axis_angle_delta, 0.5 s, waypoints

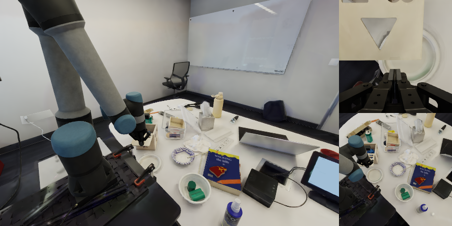R 283 81 167, 1 0 -100, 64 -77 1, 1. Camera -24 -466 663, 63 63 -45, 70 -71 -2

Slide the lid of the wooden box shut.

position: -0.1 0.0 -2.3; rotation: -0.05 0.98 0.19 0.2; gripper: 0.0
